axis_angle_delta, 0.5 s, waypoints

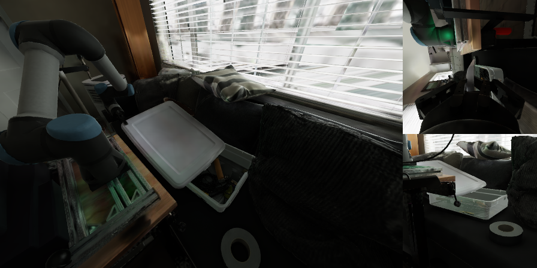R 197 340 442, -4 -98 -22, 7 21 -97, 10. Camera 40 -546 905, 53 59 -61, 72 -70 -6

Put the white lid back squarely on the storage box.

position: -0.9 -5.8 -1.2; rotation: -0.70 -0.23 0.68 3.0; gripper: 0.0
